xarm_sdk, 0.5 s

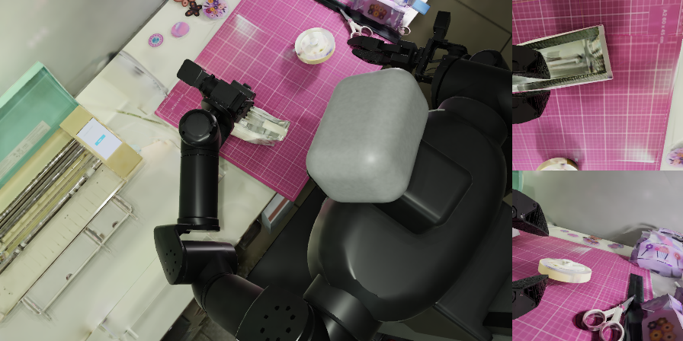R 291 -442 95, 92 18 -35, -30 -28 -91, 51. L 411 -145 89, 9 -36 -93, 3 -93 37, 13. Camera 94 226 1216, 16 -21 -96, -79 -61 0
right.set_servo_cartesian([290.6, -441.8, 95.3, -111.2, -11.8, -74.6])
right.set_gripper_position(472)
left.set_servo_cartesian([411.4, -145.4, 89.3, 158.5, -4.2, 3.6])
left.set_gripper_position(124)

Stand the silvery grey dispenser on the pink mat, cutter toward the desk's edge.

right.set_servo_cartesian([290.0, -437.4, 66.5, -110.8, 0.0, -81.4])
right.set_gripper_position(402)
left.set_servo_cartesian([414.9, -156.9, 78.6, 163.8, -3.7, 2.5])
left.set_gripper_position(0)
